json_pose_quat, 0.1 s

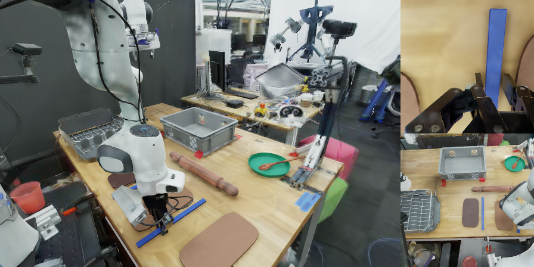R 352 -84 13, -1 0 -100, -10 100 0, 32. Camera 219 -526 546, 51 75 -43, 81 -58 -5
{"arm": {"position": [0.352, -0.084, 0.013], "rotation": [0.003, 0.049, -0.999, 0.002], "gripper": 0.032}}

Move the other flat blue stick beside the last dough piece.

{"arm": {"position": [0.352, -0.084, 0.012], "gripper": 0.029}}
